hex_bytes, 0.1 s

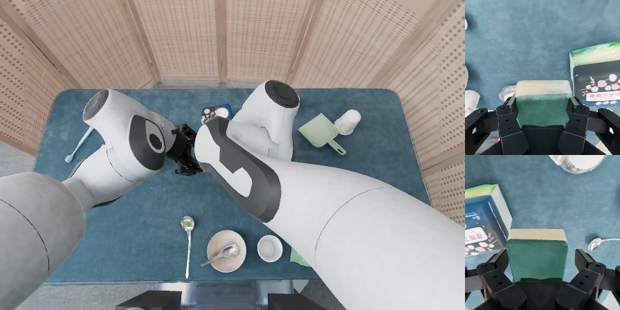R -23 678 249, -35 94 -4, 3 -3 -100, 85. L -89 677 253, 47 88 2, -3 0 100, 57. Camera 856, 1 93 36, 100 -1 0

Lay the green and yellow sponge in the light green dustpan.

7FF7FA7FD8068058000D1800800800800800800CE0
